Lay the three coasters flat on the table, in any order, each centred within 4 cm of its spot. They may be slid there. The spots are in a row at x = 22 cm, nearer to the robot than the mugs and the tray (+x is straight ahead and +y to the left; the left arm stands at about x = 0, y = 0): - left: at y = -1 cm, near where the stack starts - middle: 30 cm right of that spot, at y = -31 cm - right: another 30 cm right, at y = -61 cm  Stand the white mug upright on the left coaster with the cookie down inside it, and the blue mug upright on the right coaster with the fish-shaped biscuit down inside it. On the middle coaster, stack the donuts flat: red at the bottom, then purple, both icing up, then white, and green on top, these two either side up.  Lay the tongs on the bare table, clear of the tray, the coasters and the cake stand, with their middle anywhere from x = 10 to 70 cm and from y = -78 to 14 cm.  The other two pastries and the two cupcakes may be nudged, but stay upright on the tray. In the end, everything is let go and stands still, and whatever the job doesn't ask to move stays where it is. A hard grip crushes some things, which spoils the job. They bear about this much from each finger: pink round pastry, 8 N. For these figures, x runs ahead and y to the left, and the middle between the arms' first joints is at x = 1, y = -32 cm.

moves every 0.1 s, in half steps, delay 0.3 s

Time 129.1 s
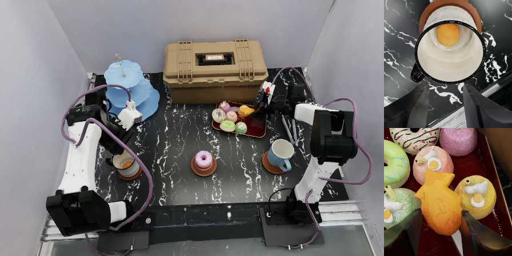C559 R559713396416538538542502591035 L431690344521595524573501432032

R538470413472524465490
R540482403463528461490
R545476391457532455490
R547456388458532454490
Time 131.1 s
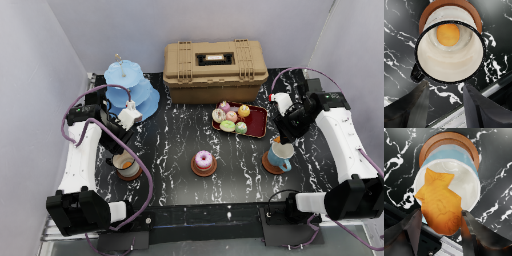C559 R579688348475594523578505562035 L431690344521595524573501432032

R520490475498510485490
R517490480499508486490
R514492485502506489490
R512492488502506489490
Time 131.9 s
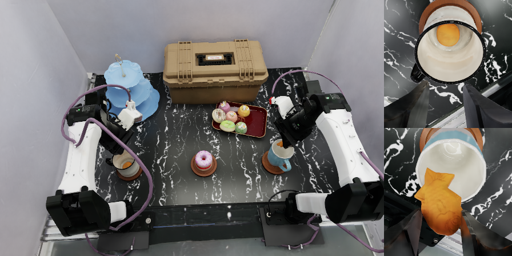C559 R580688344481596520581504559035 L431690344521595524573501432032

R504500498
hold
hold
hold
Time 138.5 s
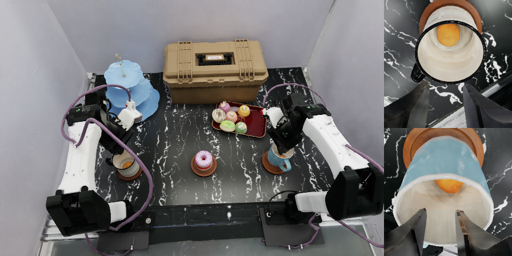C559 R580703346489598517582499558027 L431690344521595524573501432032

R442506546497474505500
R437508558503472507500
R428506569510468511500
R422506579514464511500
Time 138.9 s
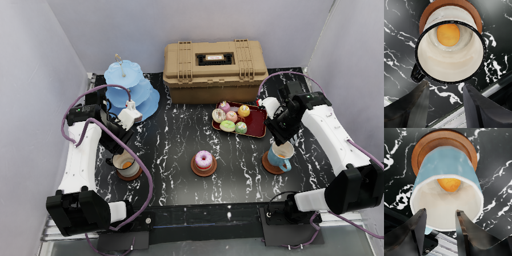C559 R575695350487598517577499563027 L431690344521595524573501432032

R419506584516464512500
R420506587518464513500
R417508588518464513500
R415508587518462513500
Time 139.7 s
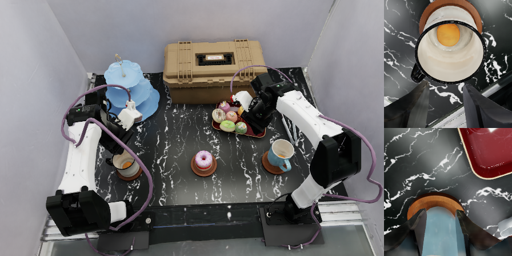C559 R557701367478596516557499582027 L431690344521595524573501432032

R414508581515460514511
R411508582515460514507
R413508578515460514500
R415508575515462514500
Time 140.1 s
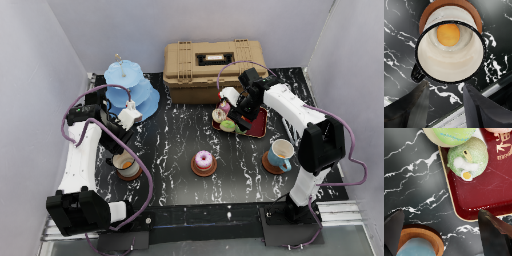C559 R547704378472594516543497590072 L431690344521595524573501432032

R421508565513464513500
R431504556512468512500
R439502547512470512500
R446500540510474511500
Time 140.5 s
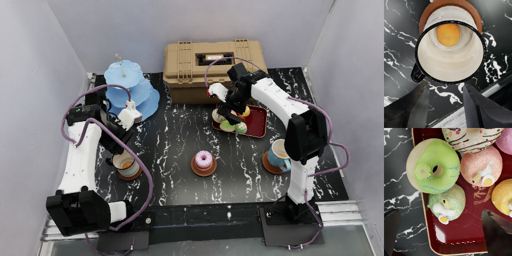C559 R536707388466593516529494596075 L431690344521595524573501432032

R458500526506480509500
R464504520505484508500
R470510515503486507500
R470512515503488507500
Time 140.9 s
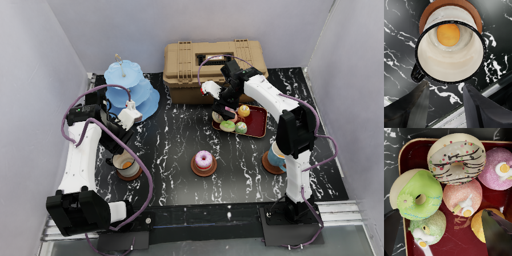C559 R530708395462591516519491598075 L431690344521595524573501432032

R469514516503488507500
R467512520505488508500
R466510522506488509500
R467506520506488509500
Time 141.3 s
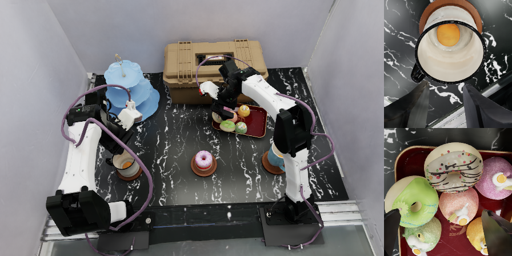C559 R529710395461591514516492598075 L431690344521595524573501432032

R470502519506490509500
R472498516506490509500
R475496515506490509500
R475496515506492509500
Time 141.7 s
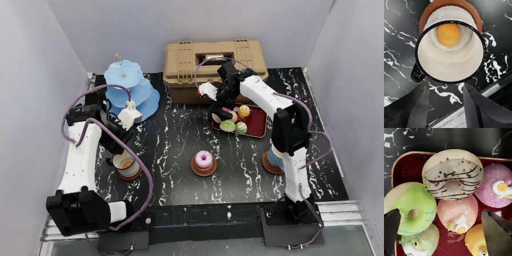C559 R528712396461591514515492599075 L431690344521595524573501432032

R476496513505492508500
R478496510503494507500
R484498507502494504500
R492500502
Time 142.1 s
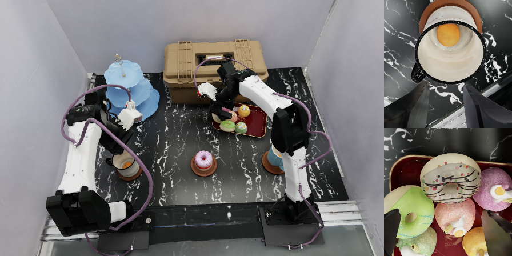C559 R527712397460591514513491599075 L431690344521595524573501432032

hold
hold
hold
hold
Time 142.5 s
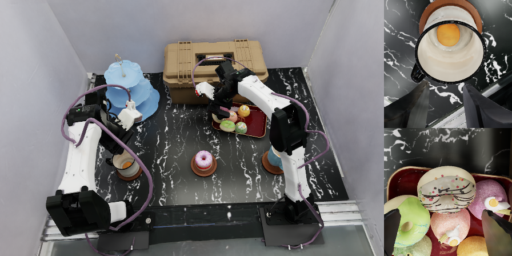C559 R524712398457589514510489599075 L431690344521595524573501432032

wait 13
R500520504503502499500
R495534509
R493544512
R495546509503502499500
R497546505
R501540503
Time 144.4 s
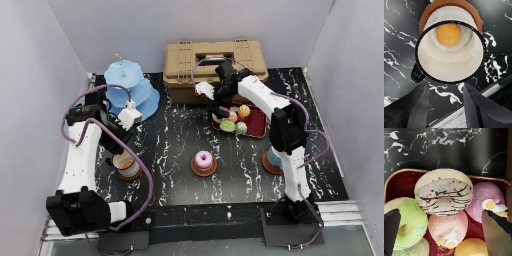C559 R524713399457589515510488599075 L431690344521595524573501432032

R500534504
R501534503
R502534501
R503536499
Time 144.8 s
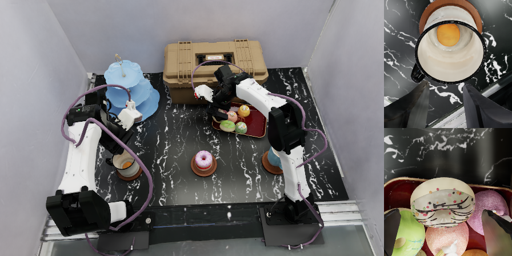C559 R523717400457589515510488599075 L431690344521595524573501432032

R503536499
R503530499
R504524498
R504518498
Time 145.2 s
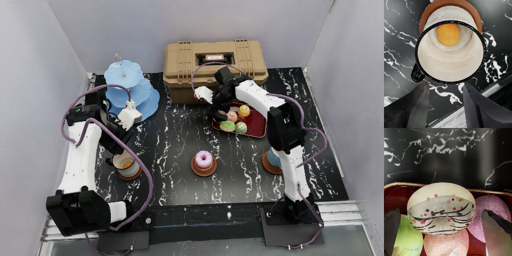C559 R523720400456589516510487599075 L431690344521595524573501432032

R504516498
R505516496
R503516495
R503512495
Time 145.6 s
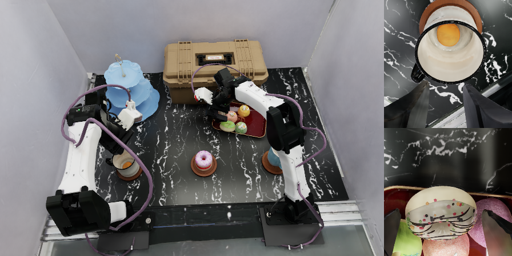C559 R523722401456588516510487599075 L431690344521595524573501432032

R501504498
hold
hold
hold
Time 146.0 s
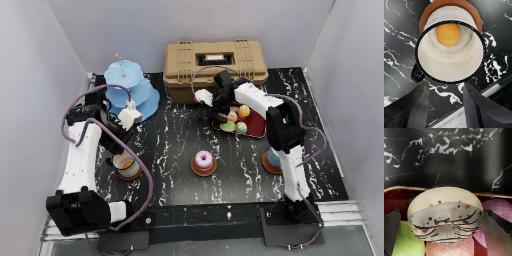C559 R523724400457589515510488599075 L431690344521595524573501432032

hold
hold
R501498498500500500470
R501498498500500500470
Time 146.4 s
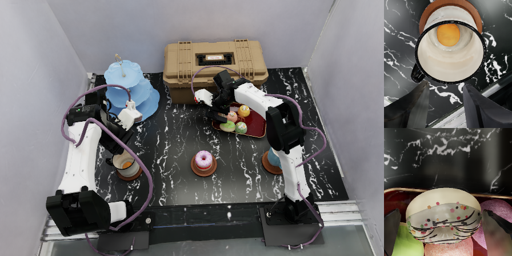C559 R523724400457589516511487599075 L431690344521595524573501432032

R500498500500500500478
R500496500500500500486
R500496500500500500486
R500496500500500500486
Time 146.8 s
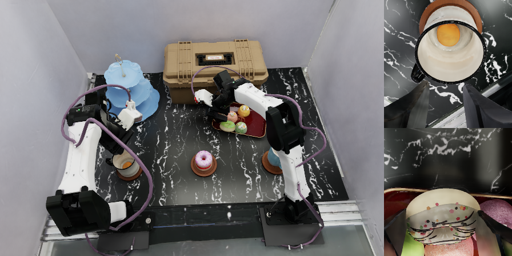C559 R523724400457589516511487599060 L431690344521595524573501432032

R499464497
R499432495
R493404489
R487380487
R489402487
R497426486
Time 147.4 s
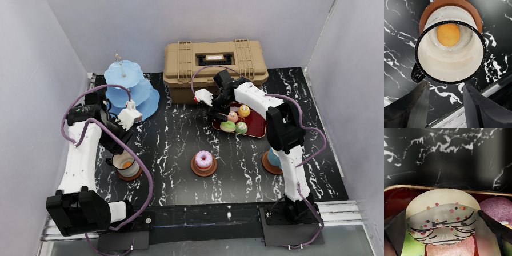C559 R523722399458590515511489599060 L431690344521595524573501432032

R504450489
R505462496
R502462501506500501490
R500460504508500502490
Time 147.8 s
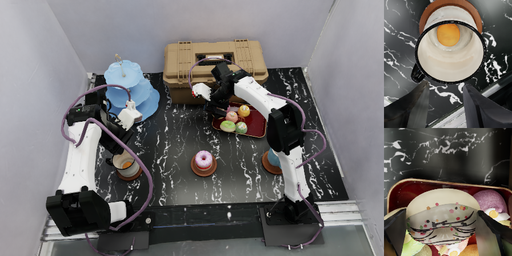C559 R521713398458590514510489599060 L431690344521595524573501432032

R499462506507500504490
R497466505507500504490
R498478503
R500496500
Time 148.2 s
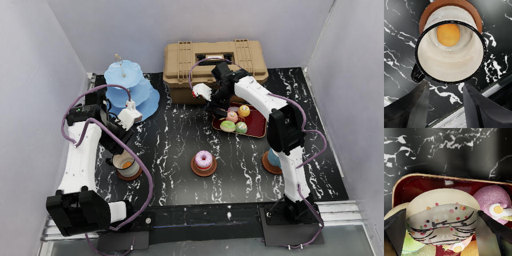C559 R522712397459590514511490599060 L431690344521595524573501432032

R500508500
R500512500
R500512500
R500512500
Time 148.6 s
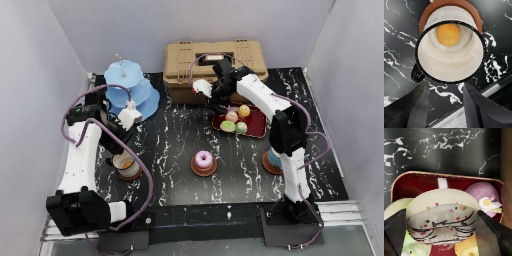C559 R522707398457589517511486598060 L431690344521595524573501432032

R500510500
R500510500
R500510500
R500510500
R500510500
R500510500
R500510500
R500510500
R500510500
R500510500
R498508499
R498506499
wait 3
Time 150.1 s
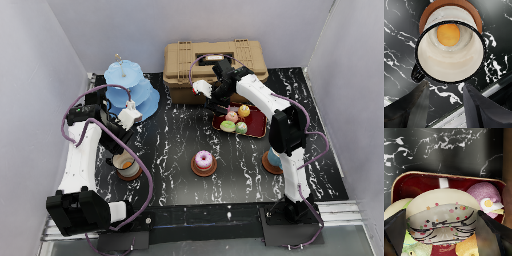C559 R522708398458589516511487599060 L431690344521595524573501432032

R490498470501498494490
R480494444500494488490
R481494439499494486490
R475472429505494484490
R482454426508496484490
R488448416508498479490
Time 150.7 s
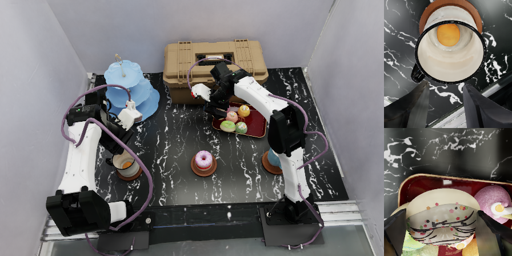C559 R520712394460591513508490599060 L431690344521595524573501432032

R494450436508500484490
R496456432506500483490
R502464427505500480490
R500466411503498476490
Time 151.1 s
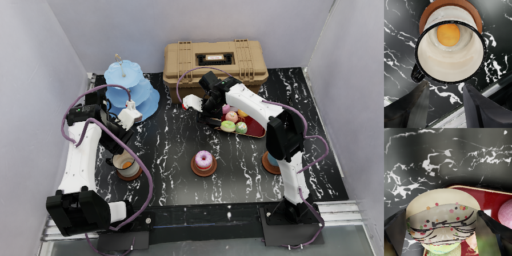C559 R514711383466594511502489599060 L431690344521595524573501432032

R505464430504500481490
R498462426504498481490
R502462427505500480490
R501462417506500475490
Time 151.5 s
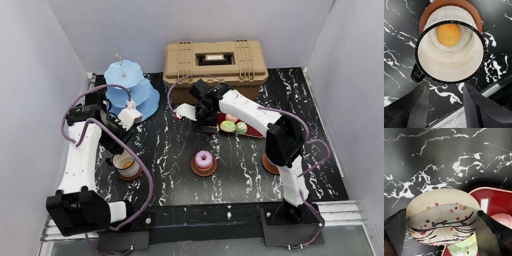C559 R510709373474596510498489599060 L431690344521595524573501432032

R505462433507500481490
R498458429506498483490
R499452432508500484490
R498450429509500482490
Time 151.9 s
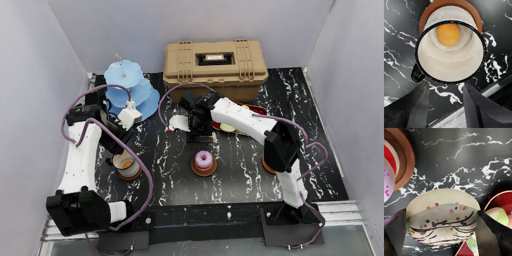C559 R506709362482598508493491599060 L431690344521595524573501432032

R499450443509500485490
R501472452508500486490
R509490466507502488490
R511504474506504487490
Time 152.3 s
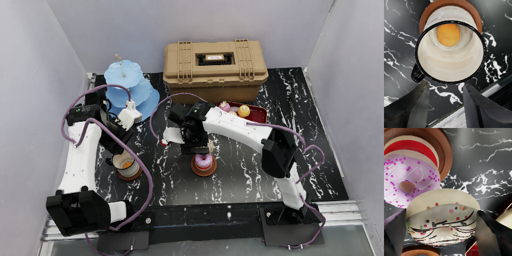C559 R503707350490599507489492599060 L431690344521595524573501432032

R513510478506504487490
R515508483506502487490
R516514489504502489490
R516516496503502490490
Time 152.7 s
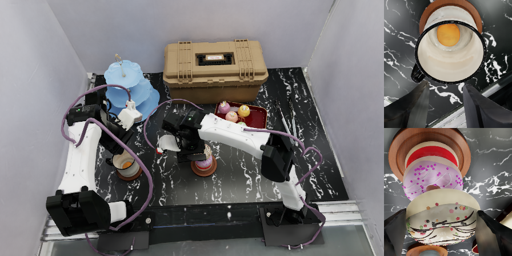C559 R501706345492599508488491599060 L431690344521595524573501432032

R518522501505502491490
R514522504505502491490
R511520504506502494490
R510518506506500494490
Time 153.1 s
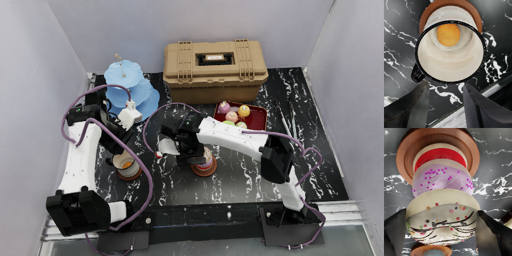C559 R501708342495600508488492599060 L431690344521595524573501432032

R511516504506500494490
R511510504506500494490
R511504504506500494490
R511502504506500494490
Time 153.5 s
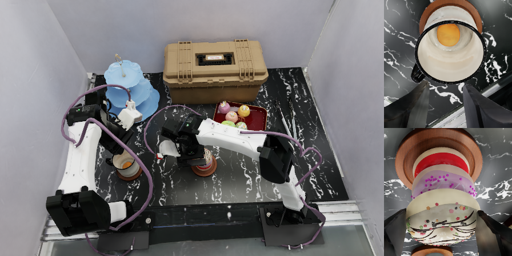C559 R501711342495600508488492599060 L431690344521595524573501432032

R511502504506500494490
R512502503506500494490
R512500503504500493490
R508498502
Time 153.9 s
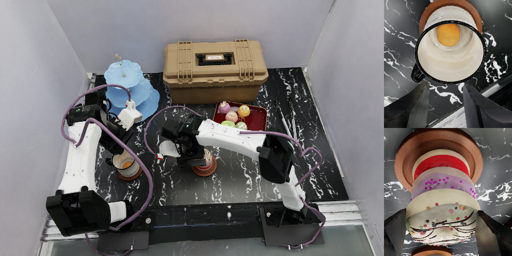C559 R501711342495600508488492599060 L431690344521595524573501432032

R506496501
R505496499
R504498498
R502498497
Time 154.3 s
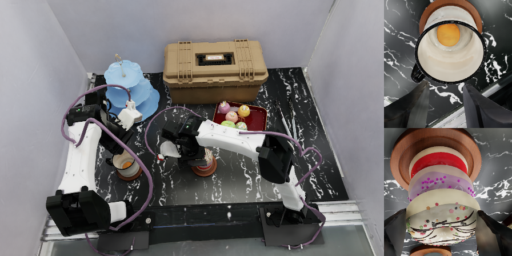C559 R502712343497599510488490599060 L431690344521595524573501432032

R502498497
R500498496
hold
hold
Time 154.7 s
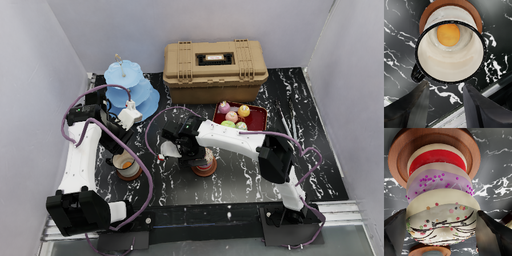C559 R503712343498599510488489599060 L431690344521595524573501432032

R496498500
hold
R497498501
R497498501
R497498501
hold
R497498501
hold
R497498501
hold
R496498502501502503526
R496498502501500503526
R498498503501500503523
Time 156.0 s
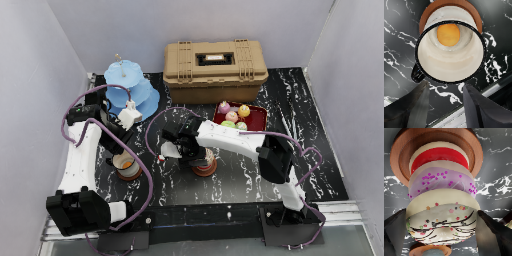C559 R503712343499599510487490599060 L431690344521595524573501432032

hold
hold
hold
hold
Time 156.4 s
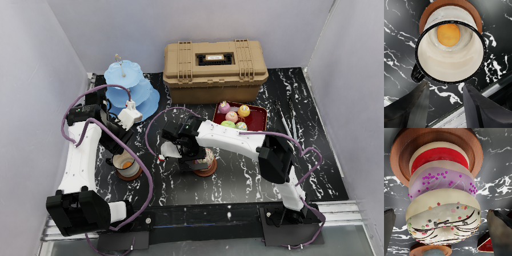C559 R503712343499599510488490599085 L431690344521595524573501432032

R498470499
R501442498
R508422507505512503493
R521420512508524502493
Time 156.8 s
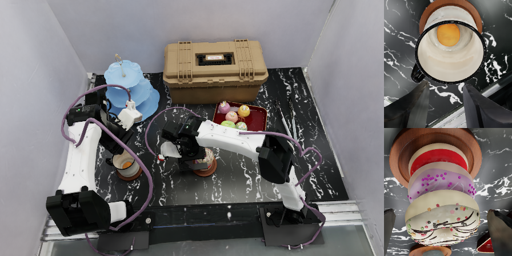C559 R503712343498599510488489599085 L431690344521595524573501432032

R539444517510536499495
R548456524513546501500
R551464535520552502500
R549468539523556505500
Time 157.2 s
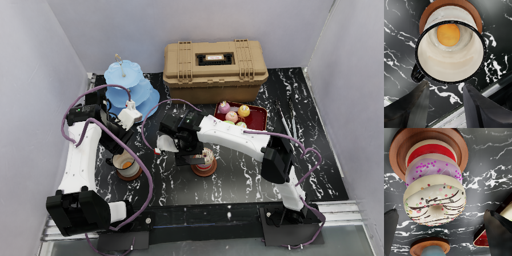C559 R500703344494599513492487599079 L431690344521595524573501432032

R547476538525556506500
R544488539525558506500
R542494542524558507500
R539494544525558508500
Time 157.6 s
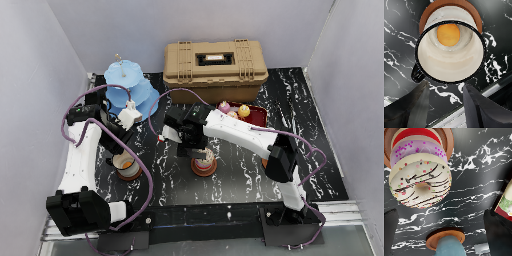C559 R505698348495598520514481597079 L431690344521595524573501432032

R538496546527558509500
R539494544529558510500
R539496544529558510500
R539496547530558509500
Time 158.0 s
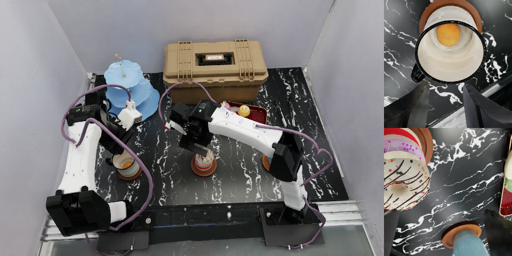C559 R510698353499596529539474588079 L431690344521595524573501432032

R538498549530558509500
R539500547530558509500
R540504545530558509500
R540502545530560509500
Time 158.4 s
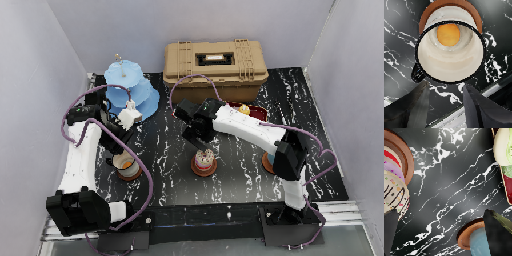C559 R514699358503593538561468573079 L431690344521595524573501432032

R540500545532560510500
R542500546533560508500
R545504546531560507500
R545504546531558507500
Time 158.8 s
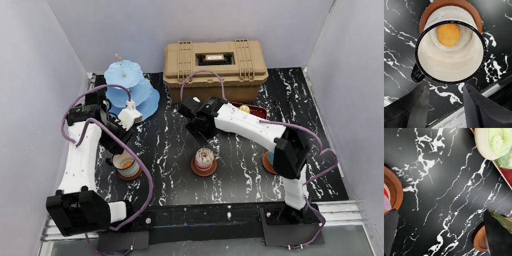C559 R518701364510589545578465552079 L431690344521595524573501432032

R545508546531558507500
R546514544530560504500
R546516544528560503500
R546520544527560502500
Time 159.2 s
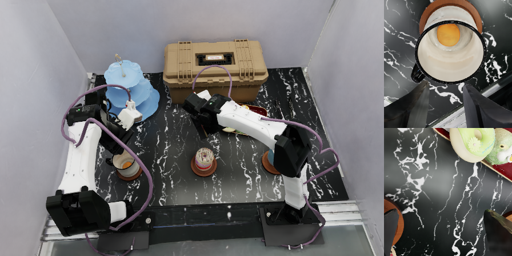C559 R521702369517585551590466526079 L431690344521595524573501432032

R546526544525560501500
R546528544524560498500
R543524545526558499500
R544518543526558499500
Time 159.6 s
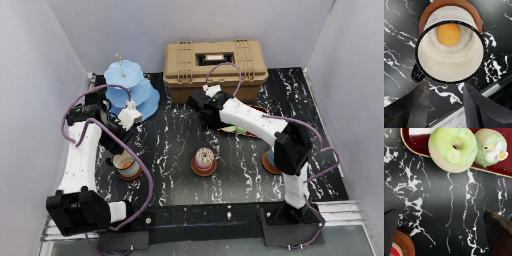C559 R526702374526580554596471498079 L431690344521595524573501432032

R546518540524556498500
R544516536523552497500
R542518530520544494500
R537518520515532490500
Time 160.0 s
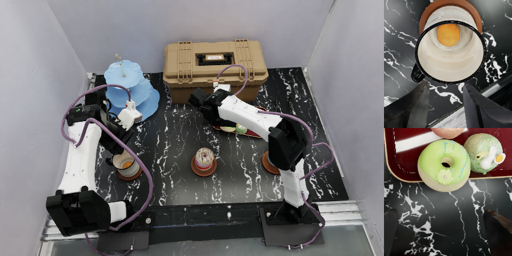C559 R529706380536577552593477471079 L431690344521595524573501432032

R533518515512524488500
R529520513509518489500
R528522512507516488500
R529524513507514488500
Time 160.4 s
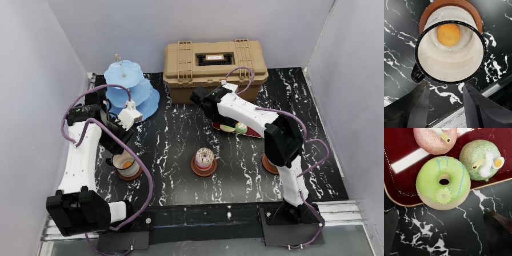C559 R532708384543575550586483452079 L431690344521595524573501432032

R529522510506512487500
R527518509504508486500
R526516507505506484500
R525516506503504483500
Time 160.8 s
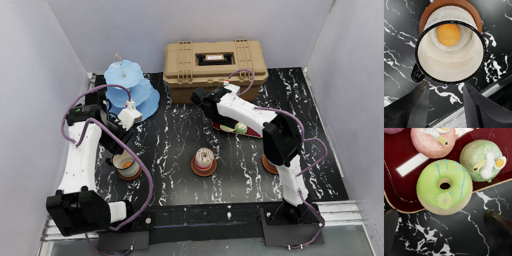C559 R532710384544575549584485447079 L431690344521595524573501432032

R525514506503504483500
R525516506502504485500
R521514503501504487500
R518508501502502489500
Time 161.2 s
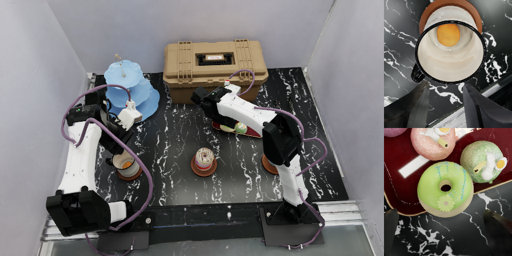C559 R533710385545574549583486446079 L431690344521595524573501432032

R514504499500502493500
R509500496
R504500498
hold
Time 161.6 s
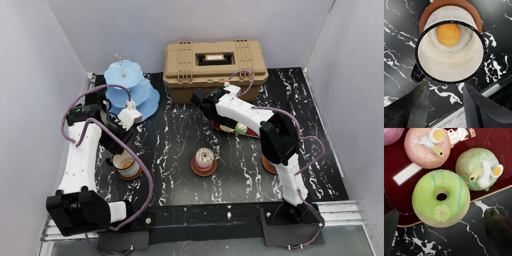C559 R535712386549571550581482444079 L431690344521595524573501432032

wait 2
R500520500497500498500
R502536501496500495500
R501546503496500495500
R502540501
R499530506
